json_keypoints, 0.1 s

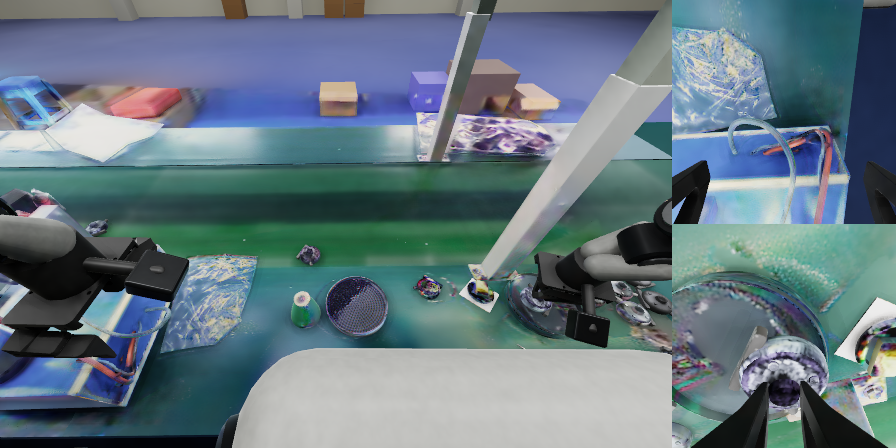R 314 -332 72, 15 -4 -99, 30 95 1, 17. L 206 327 216, -1 -1 -100, -100 1 1, 89. Base. Camera 64 60 528, 69 1 -72, 1 -100 -1
{"right": {"points": [296.4, -326.8, 190.3, 308.5, -349.3, 71.6, 319.6, -313.8, 71.8]}, "left": {"points": [206.5, 328.0, 335.8, 151.1, 327.8, 216.2, 260.2, 326.4, 215.4]}, "base": [0.0, 0.0, 0.000]}

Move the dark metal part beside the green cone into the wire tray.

{"right": {"points": [297.4, -327.1, 190.9, 312.4, -341.7, 72.3, 318.3, -322.6, 72.4]}, "left": {"points": [206.5, 328.2, 335.8, 151.2, 328.0, 216.2, 260.3, 326.6, 215.5]}, "base": [0.0, 0.0, 0.001]}
